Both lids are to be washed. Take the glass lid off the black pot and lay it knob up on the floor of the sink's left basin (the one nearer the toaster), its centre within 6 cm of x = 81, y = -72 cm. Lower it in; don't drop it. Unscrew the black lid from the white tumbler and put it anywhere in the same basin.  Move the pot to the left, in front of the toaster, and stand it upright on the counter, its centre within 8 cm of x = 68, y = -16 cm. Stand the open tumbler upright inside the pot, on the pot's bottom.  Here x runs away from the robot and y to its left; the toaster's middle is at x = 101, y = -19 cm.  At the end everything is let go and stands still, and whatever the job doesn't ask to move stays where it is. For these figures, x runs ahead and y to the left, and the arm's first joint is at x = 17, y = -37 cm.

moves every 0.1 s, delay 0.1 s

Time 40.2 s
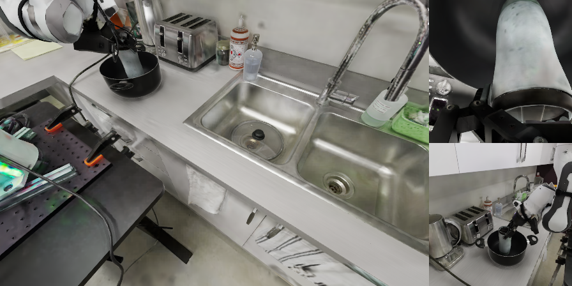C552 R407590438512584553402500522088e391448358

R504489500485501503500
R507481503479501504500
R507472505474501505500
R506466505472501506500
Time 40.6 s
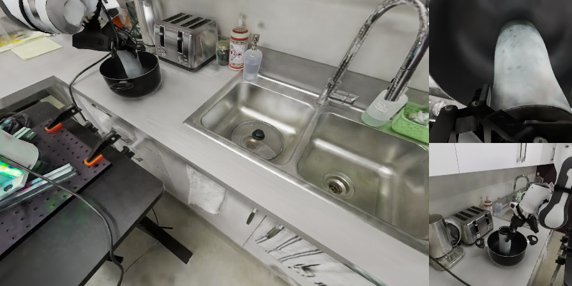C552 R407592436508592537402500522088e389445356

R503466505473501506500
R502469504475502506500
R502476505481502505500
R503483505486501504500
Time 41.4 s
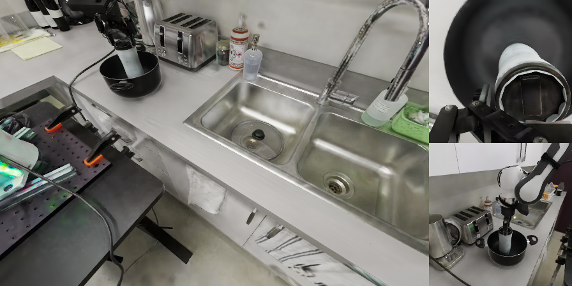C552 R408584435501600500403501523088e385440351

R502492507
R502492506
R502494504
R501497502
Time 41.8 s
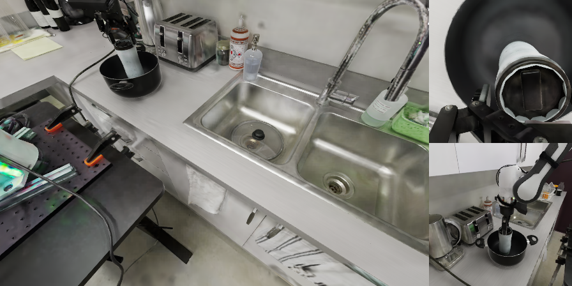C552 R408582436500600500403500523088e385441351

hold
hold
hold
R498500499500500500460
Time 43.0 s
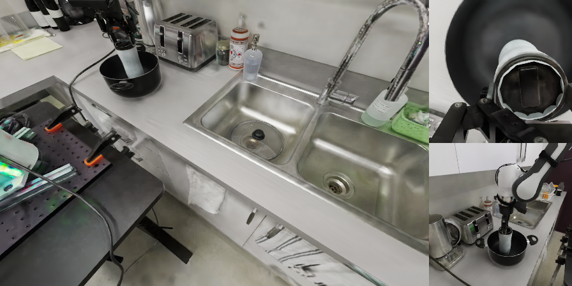C552 R408582437501600499402501518076e385441351

R498511494499456501490
R499511494499449502490
R499511494499446502490
R499511494499445502490
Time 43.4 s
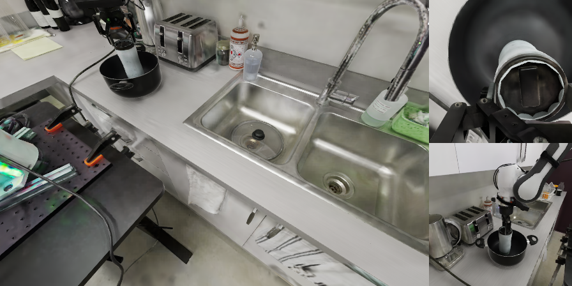C552 R408582437502600499404501472076e387441351

R499511494499444502490
R500511494499443503490
R500511494499443503490
R500511495499443503490
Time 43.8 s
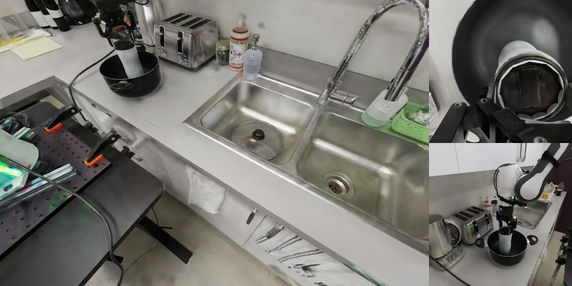C552 R408582437502600499434500425076e390441350

R499511495499443502490
R498511495499443502490
R498511496499443503490
R498511496499451503490
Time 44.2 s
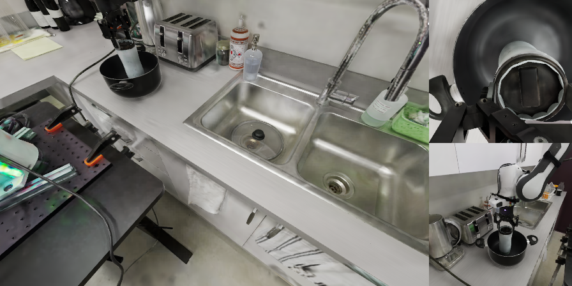C552 R408582436502600499485500401076e393441349

R498511496499460503490
R498504499500474503490
R497497502500484502490
R496488502501491502490
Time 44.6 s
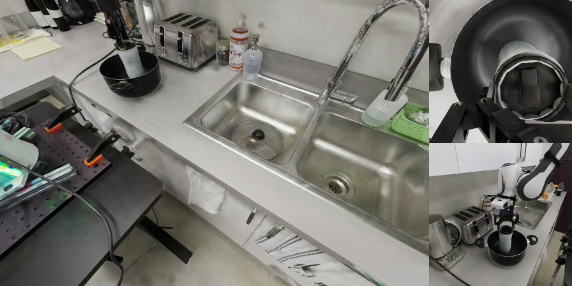C552 R408582436502600499515499401076e395441348

R496479503501494502490e503492488
R496480502501496502490
R498483501501497502490
R498489500501497501490
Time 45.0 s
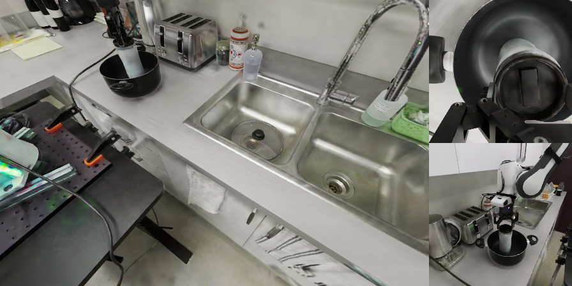C552 R408578437501600499518499402076e396440347

R497493500501497501490
R497495500501497501490
R497495501501497501490
R498495500
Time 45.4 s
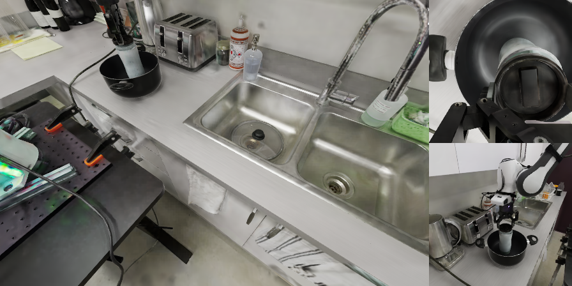C552 R408578437501600499519499402076e396440346

R499496500
R499497499
R499499498
R499500498
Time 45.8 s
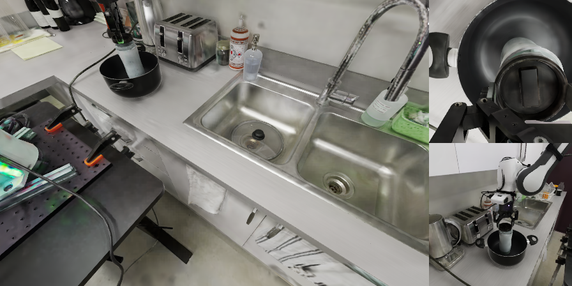C552 R408576437500600500520500402076e396439346

R499501498
R499501498
R499501498
hold
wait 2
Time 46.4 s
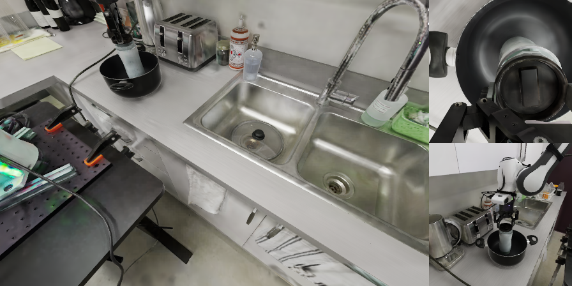C552 R407577437500600499521499402076e396439345

hold
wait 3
R507500496
R514499491
R531498479
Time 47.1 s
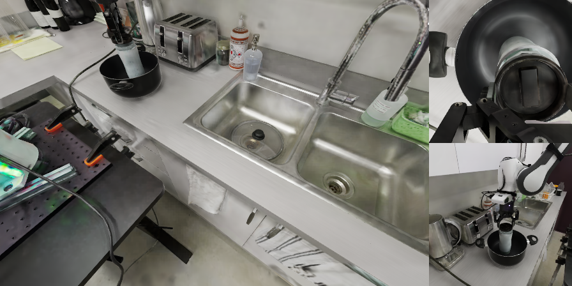C552 R408577436500600499520499402076e397438344

R546497469
R561497460
R570498454
R573506453
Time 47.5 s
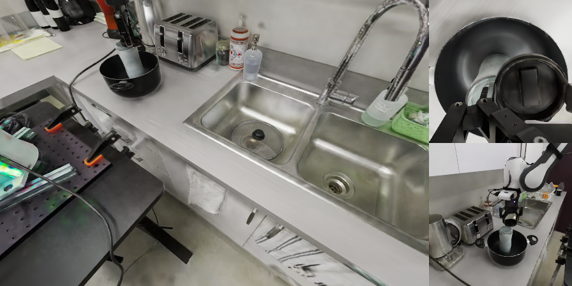C552 R425576425499600498520498402076e400437339

R573513455502500500490
R571524460501500501490
R571532464501500502490
R571540469501500503490
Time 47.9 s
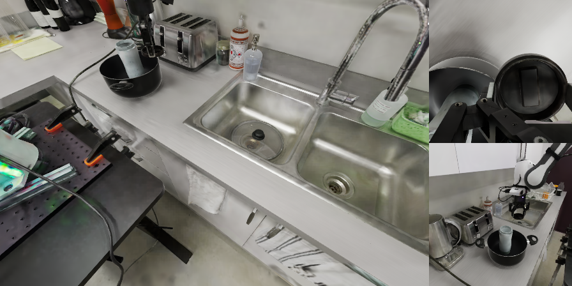C552 R445579411499600498519499402076e405436335

R572546472501500503490
R574548476501500503490
R577549478501500503490
R578549479501500503490e560547502
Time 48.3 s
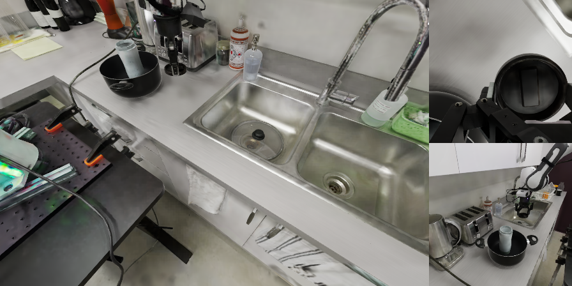C552 R465589397496600498518499402076e416442334

R580550478501500503490e560551498
R581551476500500503490
R581551475499500503490
R577557475498499503490
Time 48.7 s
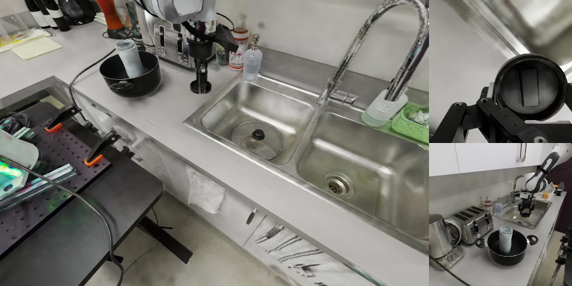C552 R490601386493600500516501401076e433454331

R574562476498499503490e555573489
R561576480497499503490e552583490
R550588485498499503490
R531599494
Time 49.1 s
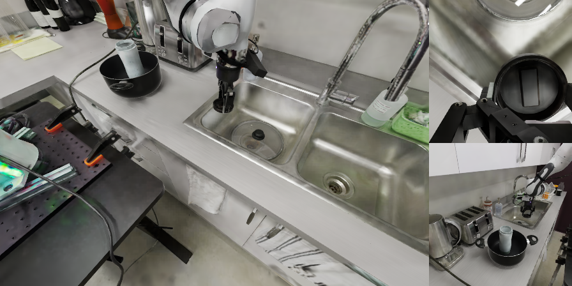C552 R508617376491600499516501401076e445471328

R516605502
R507602507
R505597508e513594504
R504586506499498497490e507584502
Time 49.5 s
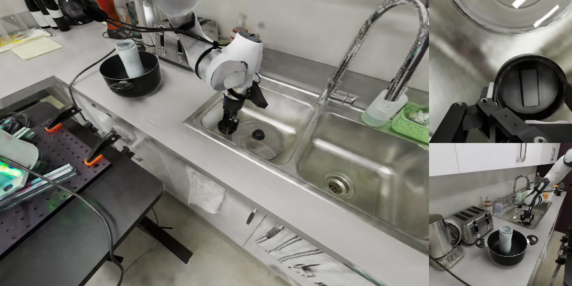C552 R509643375487599499517501401076e453493328

R502578505499500497490
R500564504500502497490
R498554503499502497490
R499542503499502497490
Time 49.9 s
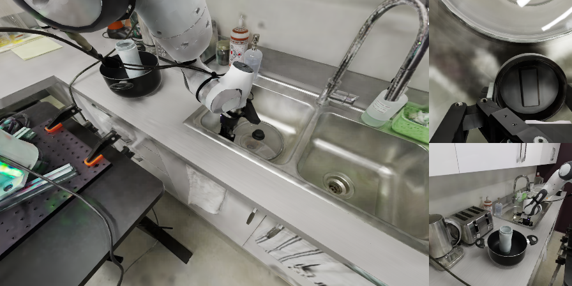C552 R507659375487599499518501402076e454508328

R499533503499502497490e497535499
R501524504499501497490e497526499
R502518504499501497490
R502515502499502498490
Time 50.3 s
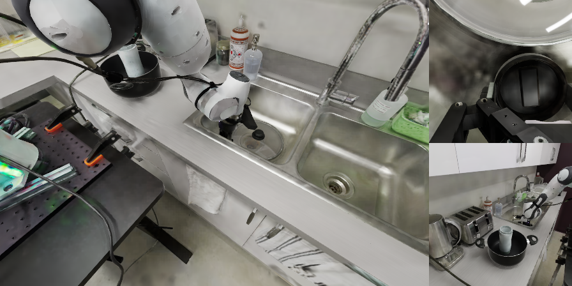C552 R506665375488599499519501402076e453514328

R502513501499502498490
R501513501
R500513500
R499512500
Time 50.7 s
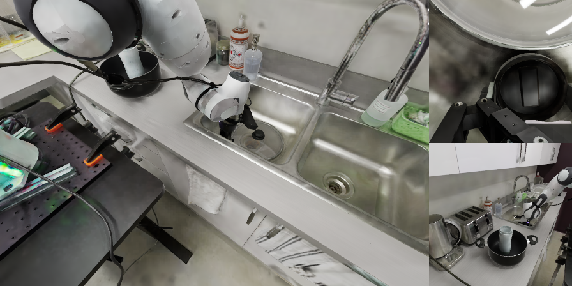C552 R507667376489599499518501402076e453515328

R499509500
R501505501
R501504501
R501504501
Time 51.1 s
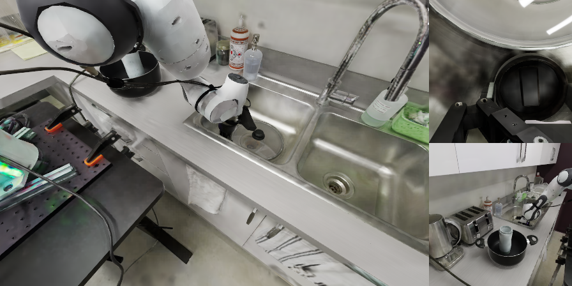C552 R506668376489599498517500401076e453517328

R501504501500500499514
R501504501500500499512
R502497501500500499512
R502490501500500500506
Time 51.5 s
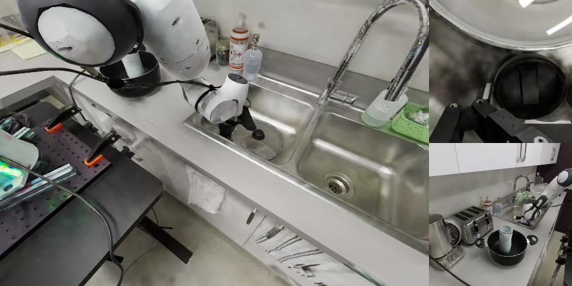C552 R507668376489599498517500401088e453517328

R504469501
R505450500
R505426497
R500409493e505416481
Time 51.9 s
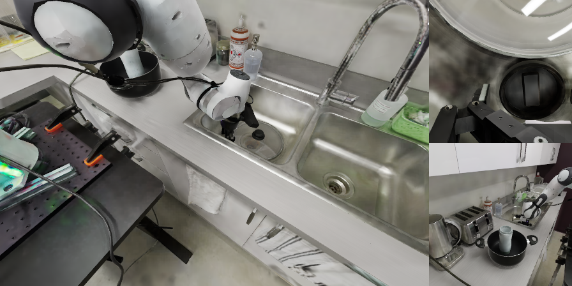C552 R511661379492600501516502401088e454511326

R494401490497499502500e501409477
R488399487496499503500
R483411484496499503500
R480423483496499503500
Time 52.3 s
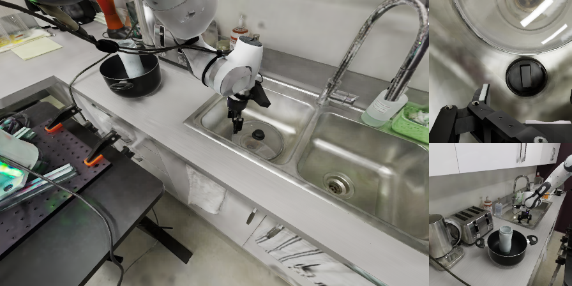C552 R516638380493600502516503401088e455495322

R478443484496499503500
R478459485496499504500
R479475487496500504500
R480485488497500504500
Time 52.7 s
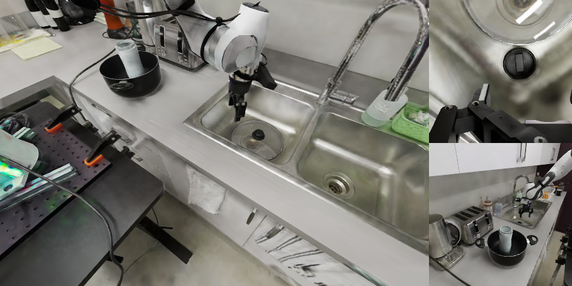C552 R516622379493600501517502401088e453482319

R481491490497500503500
R483493491498500503500
R484492491498501503500
R486491492498501503500
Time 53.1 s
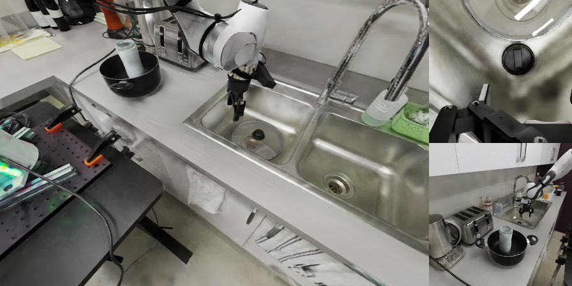C552 R514621378492600500517501402088e452480318

R488491493498501502500
R491493494
R494495496
R498499497
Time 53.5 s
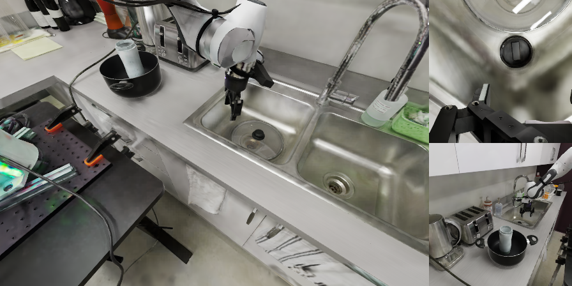C552 R511618377490599499517500401088e451477318

R500501498
R502503499
R503503500
R503503501
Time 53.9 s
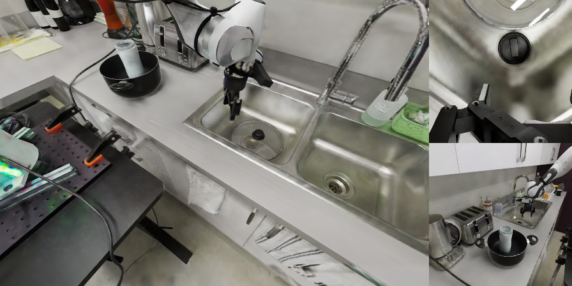C552 R510618376490599498516500401088e451476318

R502502502
R502502503
R502502503
R502502503
R502502503
R503502502
R503502502
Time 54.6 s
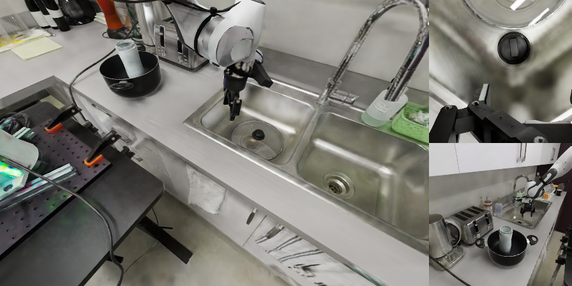C552 R510618376490599498517500401088e451476318

R503502502
R502502502
R502502501
R501502501
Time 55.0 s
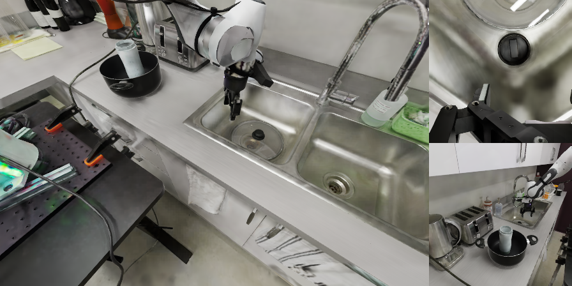C552 R510618376490599498517500401088e451476318

hold
hold
hold
hold
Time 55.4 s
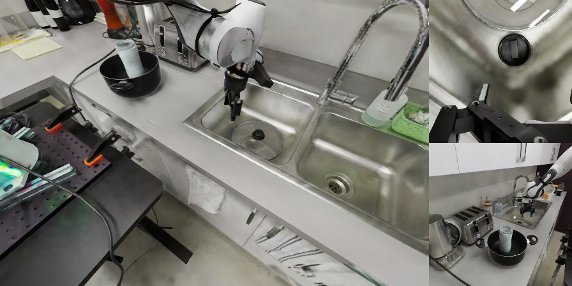C552 R511619376490599498516500401088e451477318

hold
hold
hold
hold
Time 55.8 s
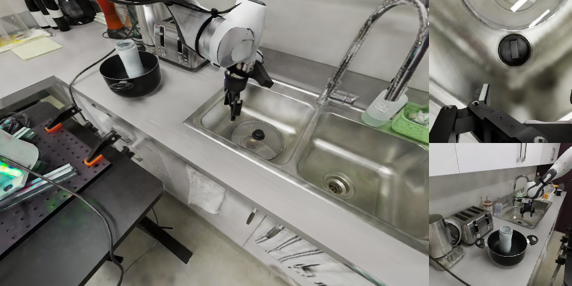C552 R511619376490599498516500401088e451477318

hold
hold
hold
hold
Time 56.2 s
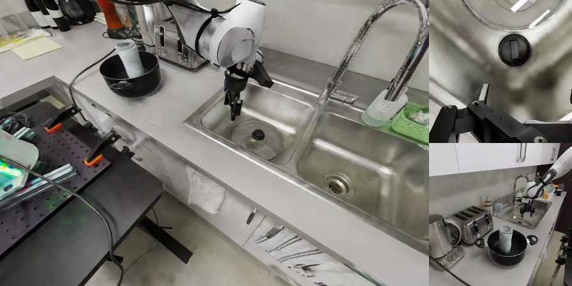C552 R511619376490599498516500401088e451477318

hold
hold
hold
hold
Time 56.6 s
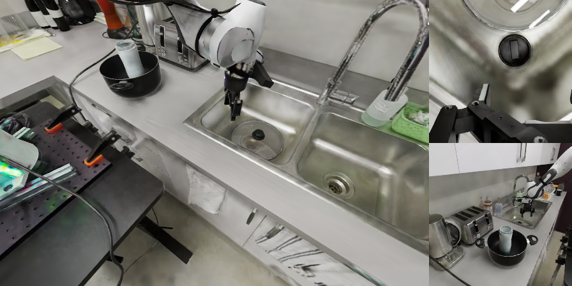C552 R511619376490599498516500401088e451477318

done
